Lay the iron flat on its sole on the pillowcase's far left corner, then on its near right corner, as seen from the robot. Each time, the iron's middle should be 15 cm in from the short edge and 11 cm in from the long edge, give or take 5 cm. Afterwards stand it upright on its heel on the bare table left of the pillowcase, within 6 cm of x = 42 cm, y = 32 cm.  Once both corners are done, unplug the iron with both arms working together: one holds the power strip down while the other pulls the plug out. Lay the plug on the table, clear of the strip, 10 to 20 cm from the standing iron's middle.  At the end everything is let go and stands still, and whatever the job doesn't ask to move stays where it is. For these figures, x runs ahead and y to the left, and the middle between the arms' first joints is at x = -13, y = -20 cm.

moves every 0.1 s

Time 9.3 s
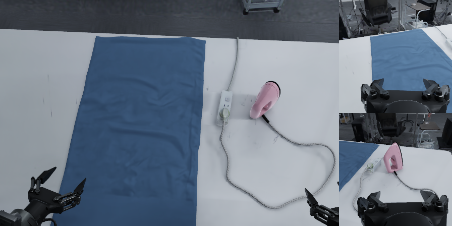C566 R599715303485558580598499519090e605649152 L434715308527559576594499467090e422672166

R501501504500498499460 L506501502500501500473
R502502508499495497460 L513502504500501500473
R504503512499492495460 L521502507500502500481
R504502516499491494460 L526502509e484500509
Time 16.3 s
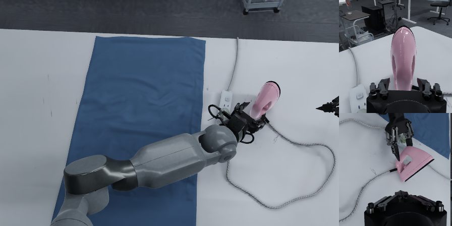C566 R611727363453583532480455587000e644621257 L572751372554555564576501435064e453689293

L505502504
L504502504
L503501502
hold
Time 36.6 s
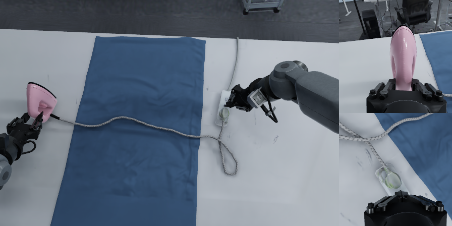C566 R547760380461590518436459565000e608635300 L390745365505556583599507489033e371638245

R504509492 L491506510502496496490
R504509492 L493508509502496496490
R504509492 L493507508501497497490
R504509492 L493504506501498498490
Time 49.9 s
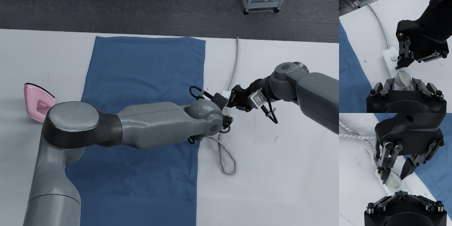C566 R547760380460590519437458565000e609635300 L545759371532584544580501441042e446657313

R507514488497499498500
R507514487498499498500
R507514488498500498500
R507514487497500497500
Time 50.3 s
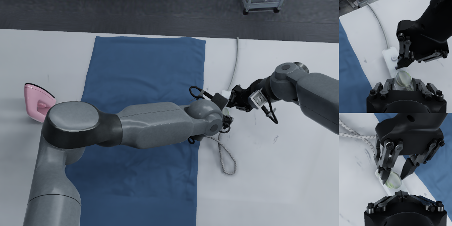C566 R547760380460590519437458565000e609635300 L545759371532584544580501441042e446657313

R507514487497499497500
R507513488497499497500 L500500500500500501460
R507513488497499497500 L500500500500500501460
R507514487497499497500 L500500500500500500467
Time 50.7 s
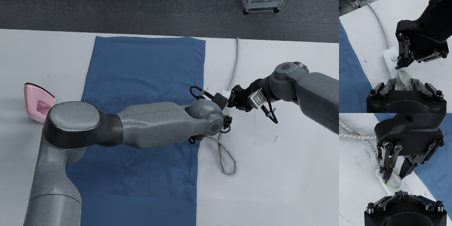C566 R547760380460590519437458565000e609635300 L545759371531584545580502441034e447657313

R507514487497499498500 L500500500500500500467
R507514488497499498500 L500500500500500500467
R507514488497499497500
R507514487498500497500
R507513487498500497500
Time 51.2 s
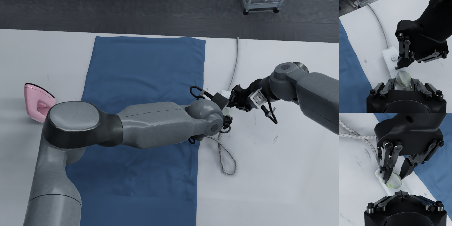C566 R547760380460590520437458565000e609635300 L545759371531584544580501441034e447657313

R507513487497499498500
R507514487497499498500
R507514488497499498500
R507514488497499497500
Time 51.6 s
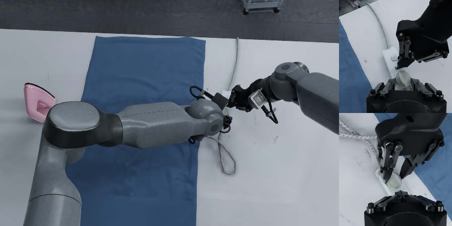C566 R547760380460590519437458565000e609635300 L545759371531584544580501441034e447657313

R507514488497499497500
R507513488497500497500
R507513488498500498500
R507514488498499498500
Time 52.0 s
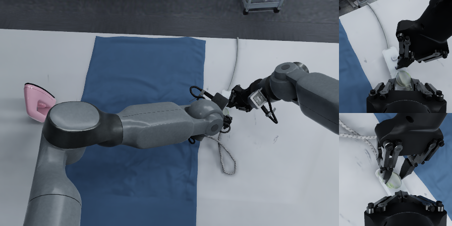C566 R547760380460590519437458565000e609635300 L545759371531584544580501441034e447657313

R507514488497499498500
R507514488497499497500
R507514488497500497500
R507513488497500497500
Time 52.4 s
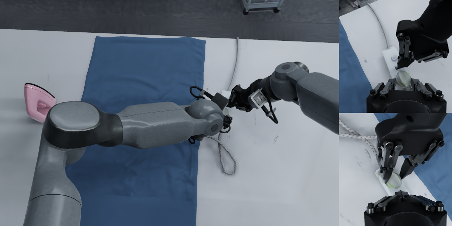C566 R547760380460590519437458565000e609635300 L545759371531584544580501441034e447657313

R507513488498499497500
R507514488498499497500
R507514488497499498500
R507513488497500498500
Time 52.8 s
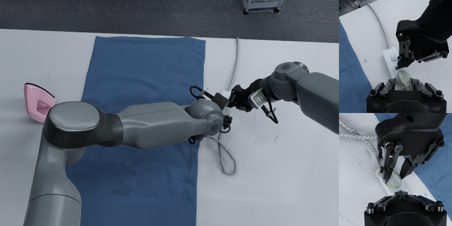C566 R547760380460590519437458565000e609635300 L545759371531584545580501441034e447657313

R507514488497500497500
R507514488498499497500
R507513488498499497500
R507513488497499497500
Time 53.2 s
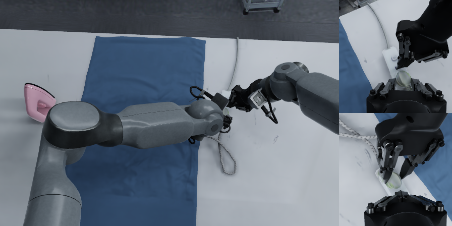C566 R547760380460590519436458565000e609635300 L545759371531584545580501441034e447657313

R507514488497499498500
R507514488497500498500
R507514488498500498500
R507514488498500497500
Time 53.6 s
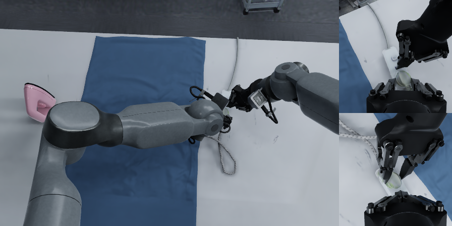C566 R547760380460590519437458565000e609635300 L545759371531584545580501441034e447657313

R507513488497499497500
R507513488497499497500
R507514488497499498500
R507514488497499498500
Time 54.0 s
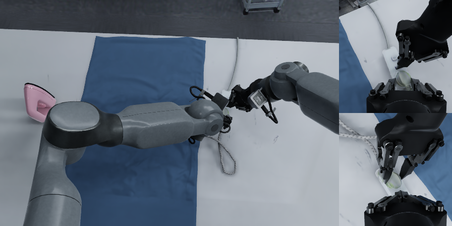C566 R547760380460590519436458565000e609635300 L545759371531584545580501441034e447657313

R507514488497500498500
R507514488498500497500
R507514488498500497500
R507513488497499497500
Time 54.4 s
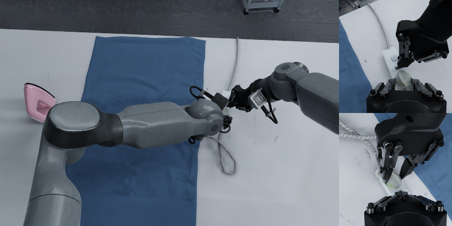C566 R547760380460590519437458565000e609635300 L545759371531584545580502441034e447657313

R507513488497499498500
R507514488497499498500
R507514488498499498500
R507514488498500497500
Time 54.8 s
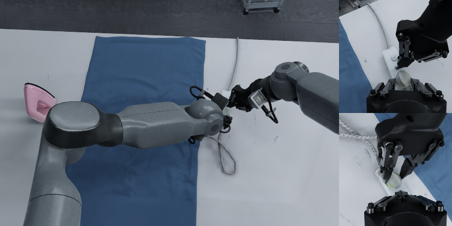C566 R547760380460590519436458565000e609635300 L545759371531584545580502441034e447657313

R507514488497500497500
R507513488497499497500
R507513488497499498500
R507514488498499498500
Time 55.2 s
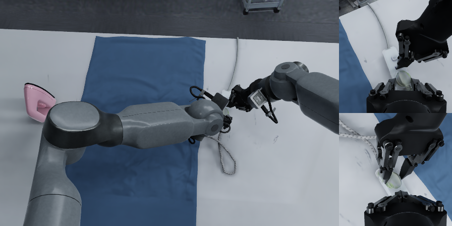C566 R547760380460590519436458565000e609635300 L545759371531584545580502441034e447657313

R507514488498499498500
R507514488497500497500
R507514488497500497500
R507513488497499497500
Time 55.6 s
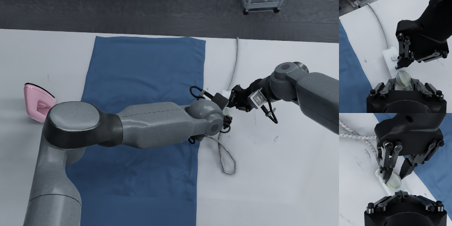C566 R547760380460590519437458565000e609635300 L545759371531584545580502441034e447657313

R507514488497499498500
R507514488498499498500
R507514488498500497500
R507514487497500497500
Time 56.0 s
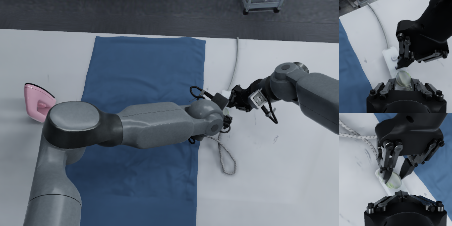C566 R547760380460590519437458565000e609635300 L545759371531584545580502441034e447657313

R507513487497499497500
R507513488497499498500
R507514488497499498500
R507514488497499497500
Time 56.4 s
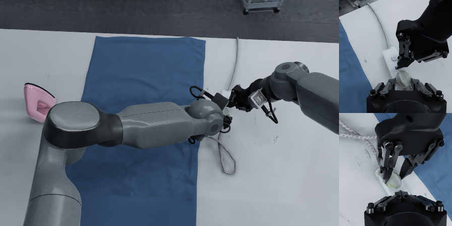C566 R547760380460590519437458565000e609635300 L545759371531584545580502441034e447657313

R507514488498499497500
R507513488498499497500
R507513488497500497500
R507514488497500498500
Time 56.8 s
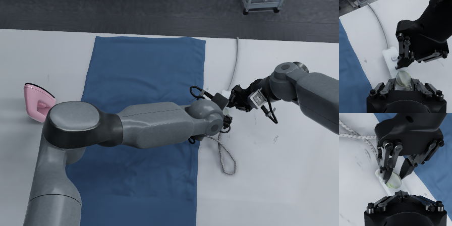C566 R547760380460590519437458565000e609635300 L545759371531584545580502441034e447657313

R507514488497499498500
R507514488497499498500
R507514488498499497500
R507514488498500497500
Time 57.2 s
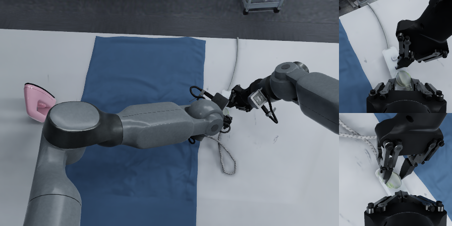C566 R547760380460590519437458565000e609635300 L545759371531584545580502441034e447657313

R507514487497500497500 L500498501
R507515486497499498500 L500496501
R508515486497499498500 L500493501
R508516486497499497500 L501490501
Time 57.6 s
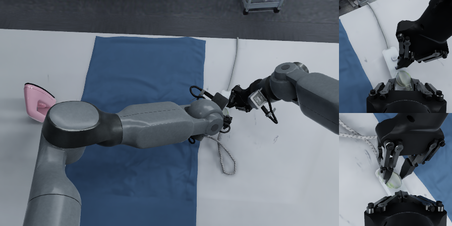C566 R546760380460590519437458565000e609635300 L545758370531584544580502441034e446656313

R509516486497500497500 L502488502
R509516487498500497500 L503486503
R509516486497499497500 L502488502
R509516486497499497500 L501487502
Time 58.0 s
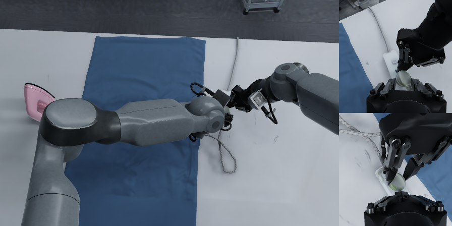C566 R546760380460589519437457565000e609635300 L545754371531584544580502441034e446655314

R509516486497499497500 L501485502
R509516486497499497500 L501486501
R509516486497499497500 L502490500
R509516486497499497500 L501492500e500489503
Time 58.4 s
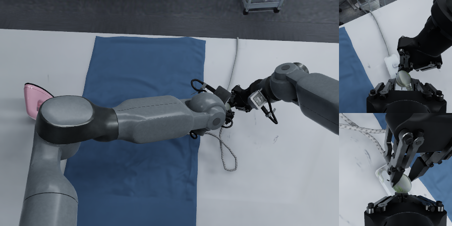C566 R546760380460589519437457565000e609635300 L545750371531584544581502441034e445652315

R509516486497499497500 L500492500e500488504
R509516486497499497500 L501491501
R509516486497499497500 L502493499
R509516486497500497500 L501494499
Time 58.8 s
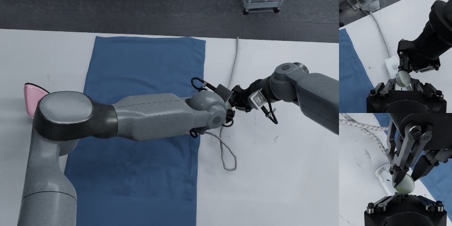C566 R546760380460589519437457565000e609635300 L545747371531584544580502441034e444649315

R509516486497500497500 L500493500
R509516486497499497500 L500493501
R509516486497499497500 L501496500
R509516486497499497500 L501498500e501494502
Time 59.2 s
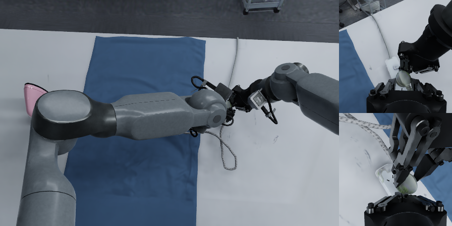C566 R546760380460589520437457565000e609635300 L545746371531584545581502441034e444648316

R509516486497499497500 Le501494502
R509516486497499497500 L501498500
R509516486497499497500 L502499499
R509516486497499497500
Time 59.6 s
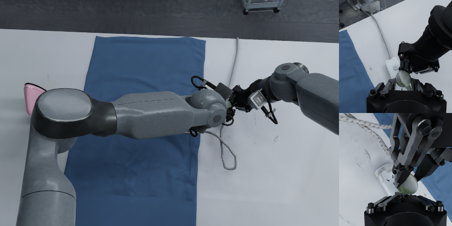C566 R546760380460589520437457565000e609635300 L545746371531584545581502441034e444647316

R509516486497499497500
R509516486497499497500
R507512490497499497500 L490493495
R505508493497499497500 L479486491
R503503496497500497500 L469486491
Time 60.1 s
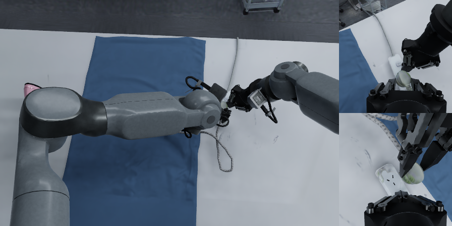C566 R547760380461590518436459565000e609635300 L540743369531584544581501441034e438645315

R502499498498500497500 L468490490500498500490
R505490497 L465497490500497500490
R507482496 L465500490500497500490
R514474494 L463502492500497500490
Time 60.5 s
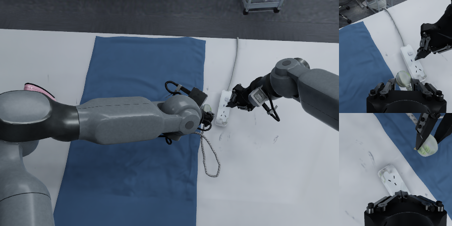C566 R549756378463591516435462565000e610631299 L526741365530584546583501444034e425643312

R520472490 L464501493500497500490
R525472488 L464501493500496500490
R526473488 L464501492500496500490
R526473487 L463502492500497501490
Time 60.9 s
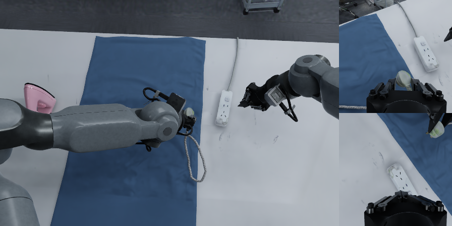C566 R557746373463591516435462566000e619624293 L512742362527584547586501449034e414642307

R525473486 L463502493500497501490
R516483492 L464501493500496500490
R507494498 L464501493500496500490
L464501492500496500490e471503478
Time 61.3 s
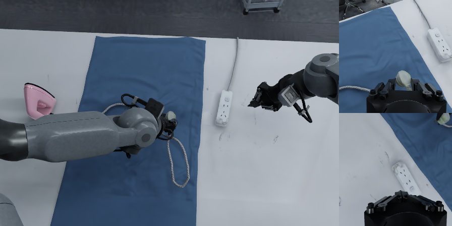C566 R562740371463591517435461566000e624620288 L497742359525584549588501453034e403640300

L464501492500496500490e472503476
L464503491500496500490
L465502492500497500490
L463503491499497500490
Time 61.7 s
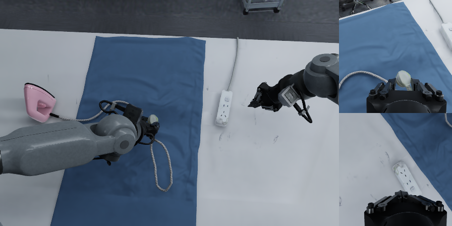C566 R563741370463591517435461566000e624620288 L483743356522584550591501458034e393640290

L462502492500496500490
L463501493500496500490
L464502492500496500490e479501472
L463502493500496501490e480501471
